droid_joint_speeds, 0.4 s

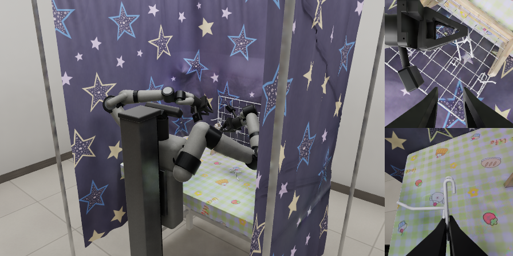R joints -46 38 -17 -113 37 67 -72, 507 -20 235, -9 83 -55, 93 -13 -35, 3. L joints 18 121 92 -139 25 -2 -51, 457 28 342, 71 -36 -60, -6 82 -57, 27. Torso joints 450. Base. Camera -956 -836 857, 77 53 -34, 57 -82 0

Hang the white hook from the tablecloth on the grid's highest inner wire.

[0.12, -0.04, 0.27, -0.02, 0.27, 0.29, 0.16, 1.00, 0.22, 0.13, 0.36, -0.01, 0.09, 0.23, -0.05, 0.69, 0.000, 0.000, 0.000, 0.000]
